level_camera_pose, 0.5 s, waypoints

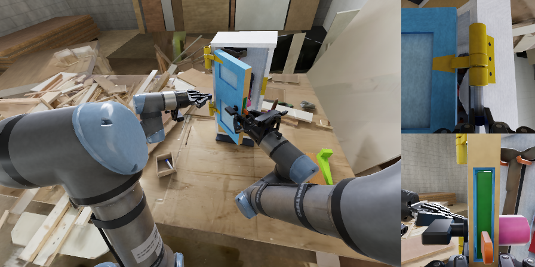R 100 433 494, -46 0 89, 89 -1 46, 25. L -11 450 632, 85 29 44, -46 0 89, 14. Camera 734, -8 74 67, 99 10 0
R525608374454500589589499546025 L497612408585529544454500589014

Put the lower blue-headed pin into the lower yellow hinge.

R525608373454500589589500546000 L497615408585529544454500589000
